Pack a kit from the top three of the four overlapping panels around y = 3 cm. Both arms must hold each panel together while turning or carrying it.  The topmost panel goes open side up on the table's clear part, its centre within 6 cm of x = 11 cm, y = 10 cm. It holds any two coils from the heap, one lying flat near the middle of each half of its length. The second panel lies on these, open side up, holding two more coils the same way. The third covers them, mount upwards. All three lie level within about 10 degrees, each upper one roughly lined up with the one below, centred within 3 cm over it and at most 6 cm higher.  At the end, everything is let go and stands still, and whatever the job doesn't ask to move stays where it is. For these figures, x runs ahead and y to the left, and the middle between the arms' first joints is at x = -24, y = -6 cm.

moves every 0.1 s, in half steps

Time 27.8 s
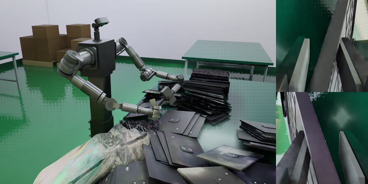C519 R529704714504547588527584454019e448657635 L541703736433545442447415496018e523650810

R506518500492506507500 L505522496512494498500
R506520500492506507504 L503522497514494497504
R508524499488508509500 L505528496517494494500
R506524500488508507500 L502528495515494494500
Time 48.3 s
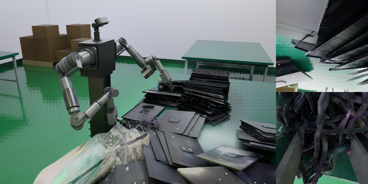C519 R453716650512599499492500400030e399673594 L570665730551583477526510596080e531642816

R499512498500498500494 L500500500529546487500
R497504499500498500494 L504496505505508496500
R500500500500500500488
R500500500500500500488
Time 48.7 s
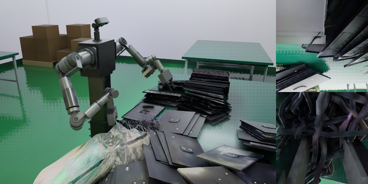C519 R453717650512599499493500400019e398673594 L570664730551583477545497589080e532640817

R500500500500500500489
R500500500500500500491
R500500500500500500492
R500500500500500500495
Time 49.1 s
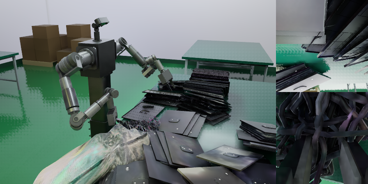C519 R453717650512599499493500400016e398673594 L570664730551583477545497589080e532640817

R500500500500500500495
R500492500500500500504 L502496499
R500484500 L506492498
R503464503 L511480494e486518469
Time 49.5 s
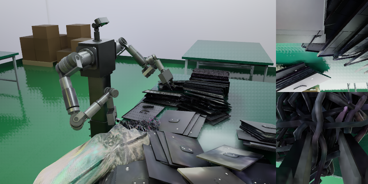C519 R451715649511599498493499400016e400673594 L571663730551583477545497589080e532639816

R509448507 L515470494e485520461
R523422515e566498535 L518458485
R529398519e596490545 L526444484
R523436517 L520460490
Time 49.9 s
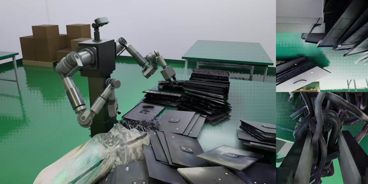C519 R455699652511599498493499400016e412672600 L575654728551583477545497589080e532638810

R517478511 L507484497e499498485
R501498502 Le495508491
hold
hold
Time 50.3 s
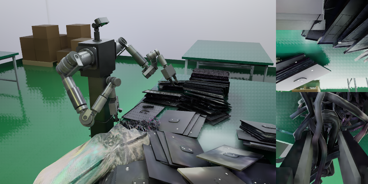C519 R456698653512599499493500400016e415671601 L575653728551583477545497589080e532638809

hold
R506502504e503500503
R520504518503496501500e513500512
R536506538506488504500e527500526
R551510558507484506500e543498540
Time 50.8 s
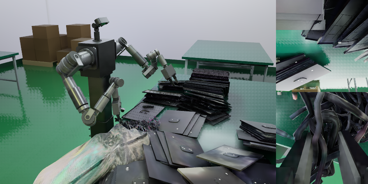C519 R461699658510600502498502400016e419671605 L575653728551583477545497589080e532638809

R562512573507480506500e553494551
R572514589507474506500e562490562
R576516600507470506500e565486572
R573516605506468504500e566480578
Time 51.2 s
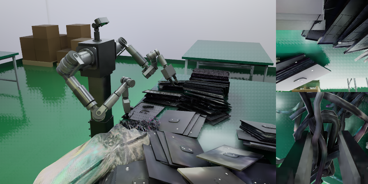C519 R476703676504600508518507402015e431668618 L575653728551583477545497589080e532638809

R568520607501468504500e564476581
R563522607500468504500e562470586
R558520604497466503500e556466588
R552520598496468501500e551462585
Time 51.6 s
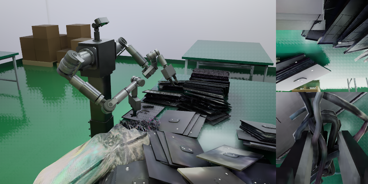C519 R489708697500600507541507409015e443662635 L575653728551583477545497589080e532638809

R544520588494468500500e543462580
R537520576491472499500e534462575
R528516562493476498500e526466565
R522512547493478498500e520472552
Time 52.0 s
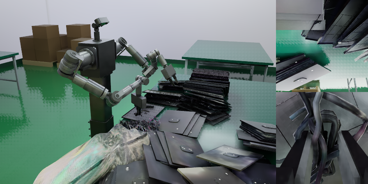C519 R497713711500600502559502419015e450656649 L575653728551583477545497589080e532638809

R515508535494486500500e513478540
R508504521497492499500e507486525
R503500507e503496507
hold
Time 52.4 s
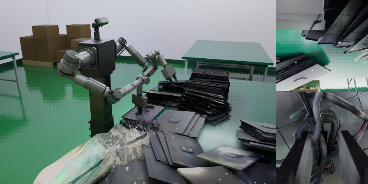C519 R498714715500600500563500422015e451653653 L575653728551583477545497589080e532638809

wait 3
R500512500
R500522500
R498522501
R498518501
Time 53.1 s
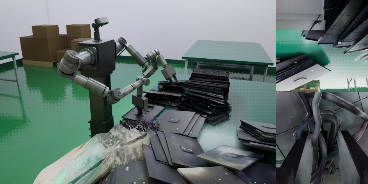C519 R499717715501600500563499422015e450654654 L575653728551583477545497589080e532638809

R498510501500500500514e489508511
R500504500500500500512e491506510
R497502503
hold
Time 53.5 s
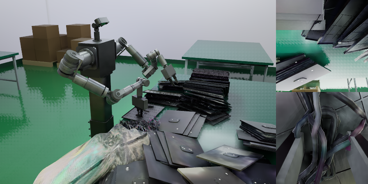C519 R499718714501600499563499423028e449655654 L575653728551583477545497589080e532638809

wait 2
R500486500
R500472500
R501434502500500500517
R502400499500500500517
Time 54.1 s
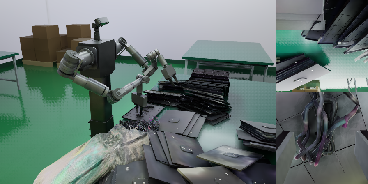C519 R498709714499600499563499423042e451653654 L575653728551583477545497589080e532638809

R505434502499500498505
R505484502
hold
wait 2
R511504494501498497500e499504492
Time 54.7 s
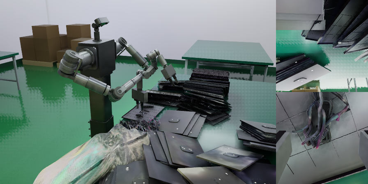C519 R499703715501600499564499423045e453651654 L575653728551583477545497589080e532638809

R533514475501490485500e495514474
R562524449498480471500e487526449
R580528427492472462500e480534429
R587526412487464454500e471538412
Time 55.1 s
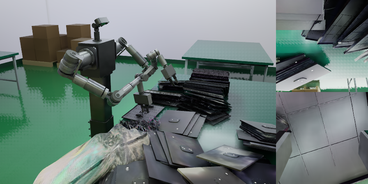C519 R514707704525597498574480436045e450656643 L575653728551583477545497589080e532638809

R581518403481458449500e461542401
R568508402475454450500e451542397
R550498411472454453500e446536401
R530490427471456457500e444530408
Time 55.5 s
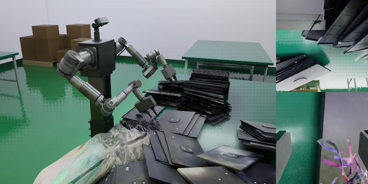C519 R528706687560580498576442471045e441663624 L575653728551583477545497589080e532638809

R512486442472462466500e446524420
R500488460478470474500e456516440
R496494478488482485500e471510462
R496500489496494495500e488504485
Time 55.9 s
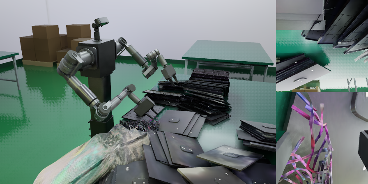C519 R529704680573569500569428493045e433666613 L575653728551583477545497589080e532638809

R498500494
hold
hold
hold
L501508491e497502493
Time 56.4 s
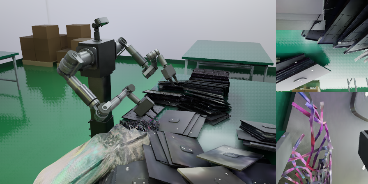C519 R529704680573569500568427493045e433666612 L576653727551583477545497589080e532639808

L499532468501498502500e493508481
L496564444500496504500e485516467
L491592420e476524453
L485612408501498504500e468528444
